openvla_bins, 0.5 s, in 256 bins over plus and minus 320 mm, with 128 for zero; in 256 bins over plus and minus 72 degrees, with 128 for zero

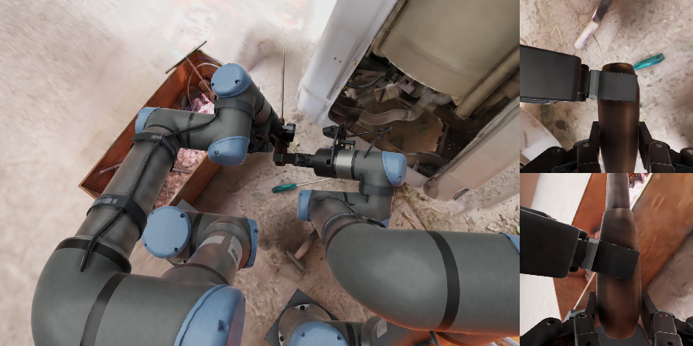R 58 -41 927, -82 -11 56, 56 4 83, 39. L 57 -84 926, 38 33 86, -91 -3 42, 35. Camera 1232, 0 -25 -97

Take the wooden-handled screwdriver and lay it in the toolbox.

128 128 128 128 128 128 183 128 128 128 128 128 128 0
